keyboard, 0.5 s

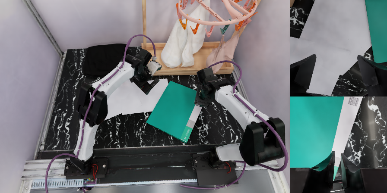R 269 793 387, 9 93 35, 97 0 -26, 14. L -25 800 495, 27 94 22, 65 -1 -76, 91. Camera 899, -1 88 48, 100 1 0

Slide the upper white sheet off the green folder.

R> d2 f34 s2 x1 L> d11 f39 w7
